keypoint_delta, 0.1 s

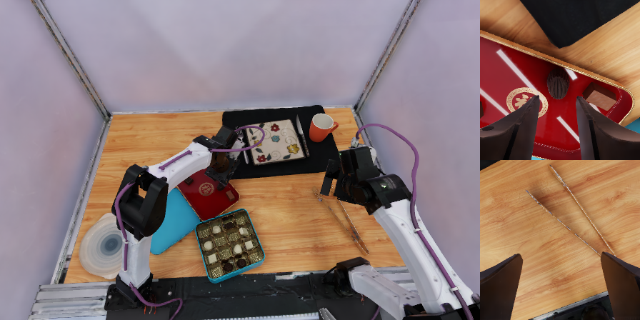R 310 690 343, 21 80 56, 95 -3 -31, 84. L -60 823 457, 15 95 28, 86 1 -51, 39. Camera 874, 1 83 55, 100 -1 0

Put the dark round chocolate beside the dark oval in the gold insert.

R500500500500500500500500500 L498500501506499499498500503
